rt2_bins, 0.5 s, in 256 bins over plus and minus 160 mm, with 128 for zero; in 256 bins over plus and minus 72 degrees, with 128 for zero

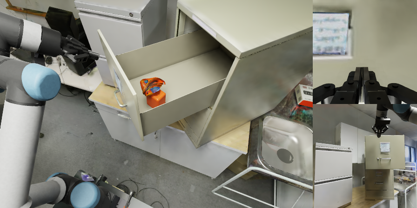R 366 39 730, 61 -48 -63, 63 77 2, 1. Camera 24 -355 1105, 53 25 -81, 42 -91 -1

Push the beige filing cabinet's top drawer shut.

0 144 116 127 127 128 128 255
